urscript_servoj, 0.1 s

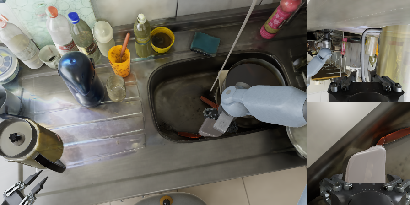R joints -123 -60 50 100 20 5 -34, 422 -251 32, -1 0 -100, 66 75 -1, 103. L joints 133 -33 -79 -96 100 20 -74, 297 386 272, 61 -79 1, 79 61 -11, 28. Camera 195 53 1112, 32 -5 -95, -16 -99 0
servoj([-2.1384, -1.0522, 0.8670, 1.7391, 0.3437, 0.0950, -0.5858]) # right
rq_move(1) # right
servoj([2.3277, -0.5810, -1.3836, -1.6767, 1.7487, 0.3475, -1.2928]) # left
rq_move(187) # left

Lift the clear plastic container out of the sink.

servoj([-2.1485, -1.0547, 0.8684, 1.7307, 0.3417, 0.0940, -0.5808]) # right
rq_move(0) # right
servoj([2.3260, -0.5810, -1.3836, -1.6767, 1.7500, 0.3459, -1.2920]) # left
rq_move(185) # left
